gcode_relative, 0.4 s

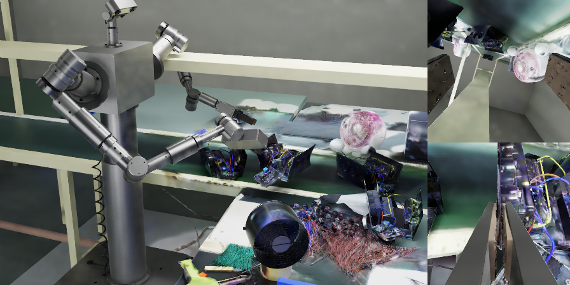R 483 135 165, 24 75 -61, 97 -14 21, 3. L 372 439 182, 94 0 -35, -11 95 -30, 78. Camera 934 -1616 857, -32 88 -34, 94 34 0

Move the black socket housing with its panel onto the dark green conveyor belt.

T1 G91 G1 X9.8 Y98.9 Z-3.2 A-0.2 B-0.1 C-0.7 S0.0
